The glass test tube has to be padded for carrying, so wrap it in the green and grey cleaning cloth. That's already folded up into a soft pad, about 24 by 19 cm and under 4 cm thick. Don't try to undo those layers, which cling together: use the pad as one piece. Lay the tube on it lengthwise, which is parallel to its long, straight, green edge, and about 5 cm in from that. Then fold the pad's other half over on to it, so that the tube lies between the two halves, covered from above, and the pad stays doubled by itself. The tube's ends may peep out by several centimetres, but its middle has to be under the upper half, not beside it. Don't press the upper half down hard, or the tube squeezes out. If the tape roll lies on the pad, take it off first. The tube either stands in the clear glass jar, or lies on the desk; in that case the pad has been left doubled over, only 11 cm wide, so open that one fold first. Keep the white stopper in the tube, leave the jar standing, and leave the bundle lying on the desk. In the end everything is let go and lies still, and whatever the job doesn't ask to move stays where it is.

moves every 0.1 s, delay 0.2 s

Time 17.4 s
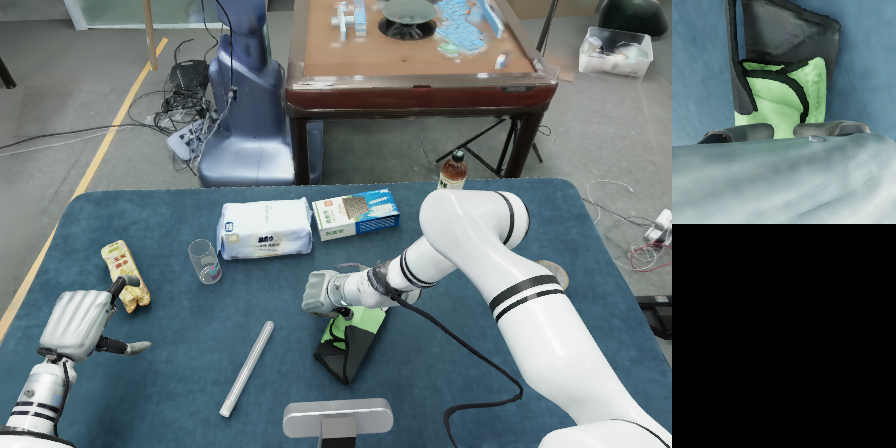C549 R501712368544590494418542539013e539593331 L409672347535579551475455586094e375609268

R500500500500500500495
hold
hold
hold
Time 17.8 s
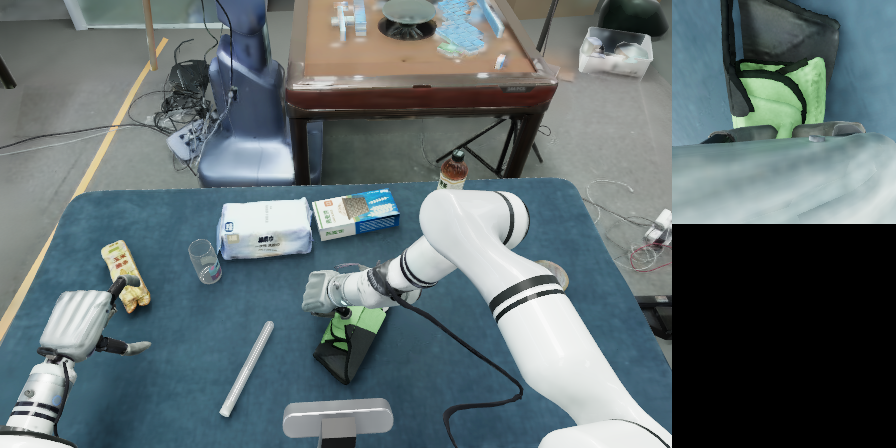C549 R501712368544590494418542539000e539593331 L409672347535579551475455586094e375609268

hold
R502492499501500502500
R505484497502500504500
R507481497503500505500
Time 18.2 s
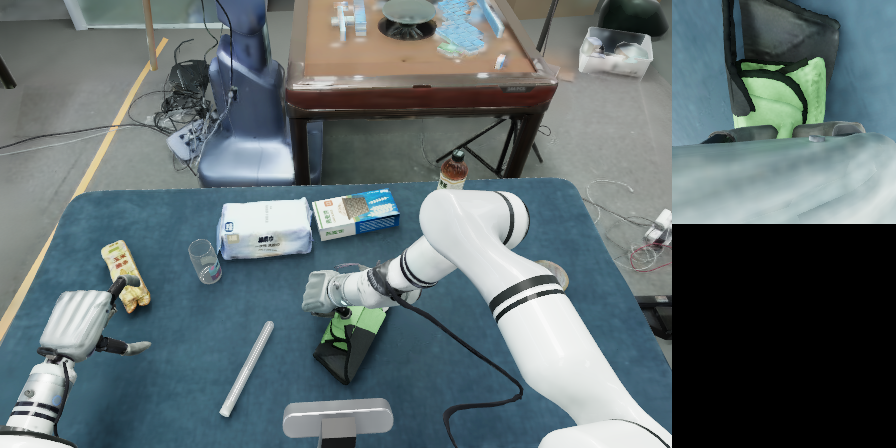C549 R501711368543590494418542538000e542592332 L409672347535579551475455586094e375609268

R508482496503500505500
R510484494502500505500
R512486494502500504500
R514487493502501504500
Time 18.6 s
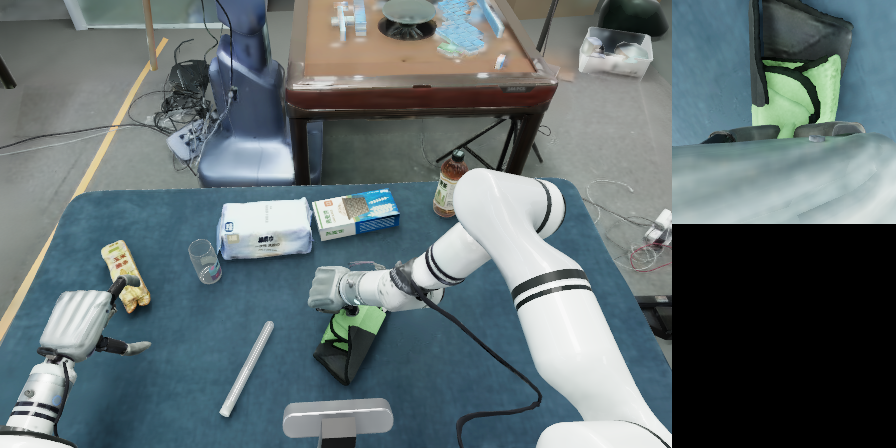C549 R504704366537593497415535540000e550588332 L409672347535579551475455586094e375609268

R514487493502501504500
R508493496502500503500
R502497499
hold
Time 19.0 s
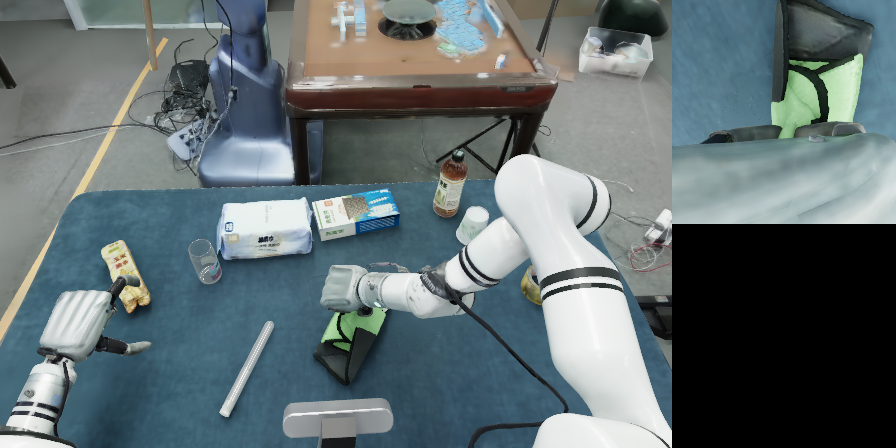C549 R510700364532595499414530541000e559586332 L409672347535579551475455586094e375609268

hold
hold
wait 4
R508498496501500502500
R516497492502500504500
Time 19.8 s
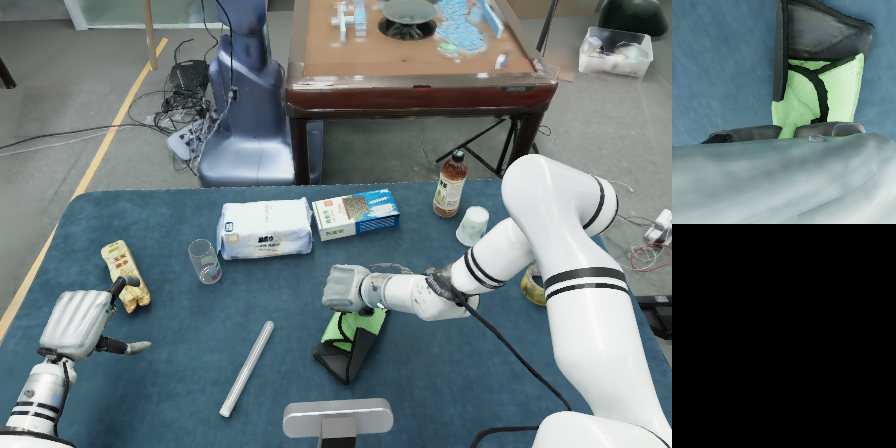C549 R510700364532595500413529541000e562586332 L409672347535579551475455586094e375609268

R520498489502501505500
R519498489503501506500
R511499494502501504500
R511501495502500503500
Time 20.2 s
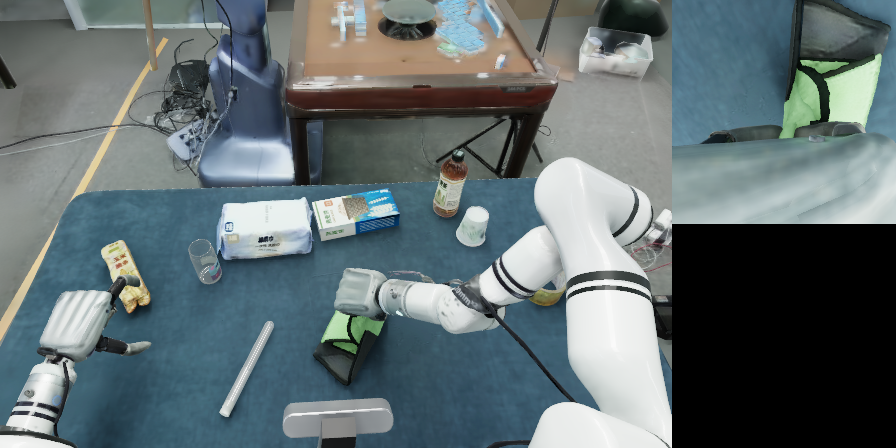C549 R517698360525597504412521542000e572589330 L409672347535579551475455586094e375609268

R511501494502500504500
R513503492501501504500
R507502496501500503500
R506502497501500502500
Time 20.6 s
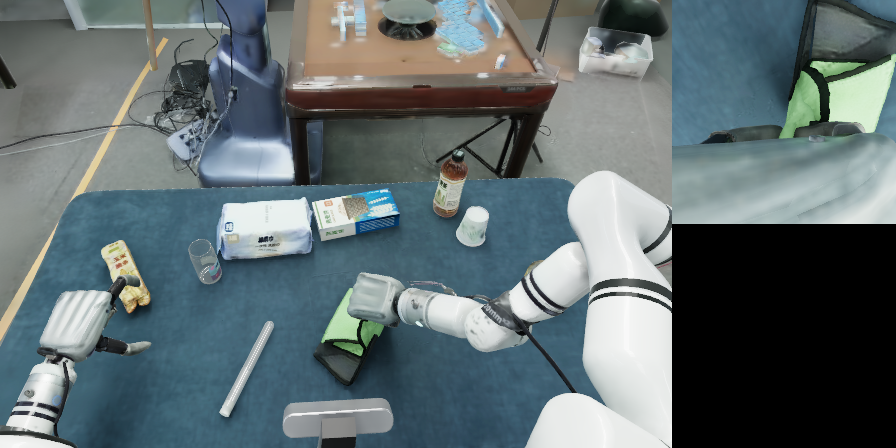C549 R521699358520598506411516542000e580592328 L409672347535579551475455586094e375609268

R506502498502500502500
R507503497501501503500
R507505495501501503500
R508505496
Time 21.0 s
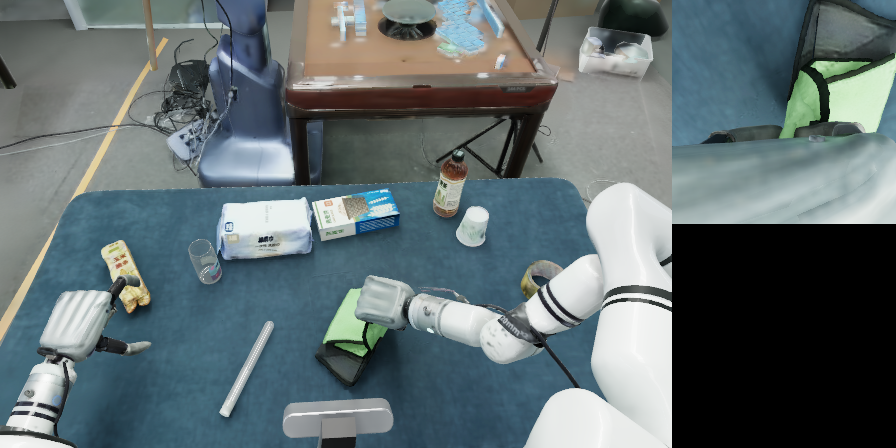C549 R523699357516598508410511542000e586595325 L409672347535579551475455586094e375609268

R507504496501500502500
R504502498
R503502499
hold
